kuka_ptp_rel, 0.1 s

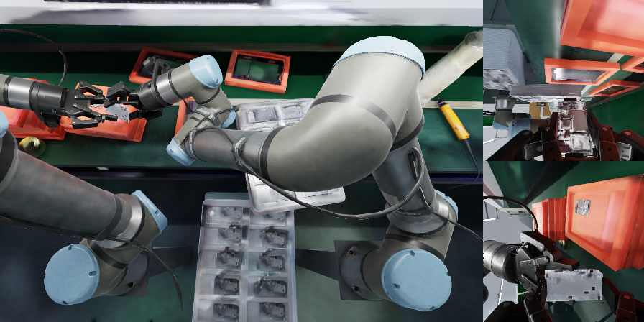R joints -31 -135 -87 12 124 73, 419 364 181, -8 90 -43, 3 -43 -90, 73. L joints -41 -98 -114 -111 51 -26, 419 377 179, 8 -87 -49, 100 9 1, 43. Camera 64 5 751, 34 1 -94, 1 -100 0

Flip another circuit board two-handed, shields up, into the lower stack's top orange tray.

R: GRIP(65.0)
L: GRIP(36.1)
